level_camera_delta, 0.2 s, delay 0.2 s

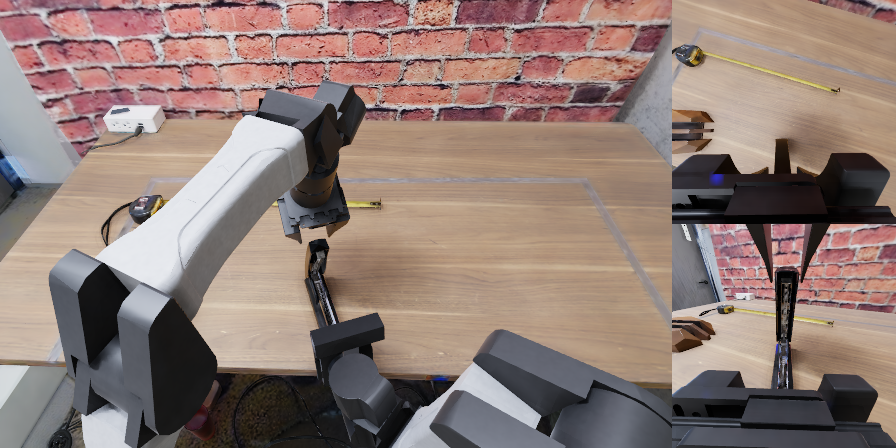R -15 613 323, -28 21 94, 96 0 29, 34. L -41 459 415, -12 88 47, 96 -1 27, 42. Camera 624, -1 72 69, 100 2 0

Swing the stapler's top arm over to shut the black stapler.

R500500500500500500466 L495504522498501501499
